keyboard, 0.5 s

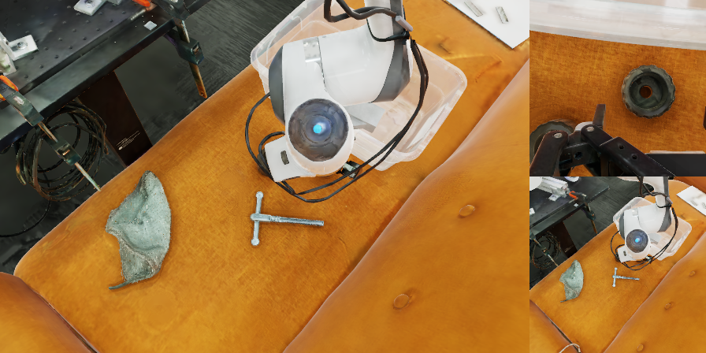R 123 663 367, 18 91 38, 85 5 -52, 87. Camera 729, 0 90 44, 100 0 0

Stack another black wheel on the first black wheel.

> d7 f32 w13 x1
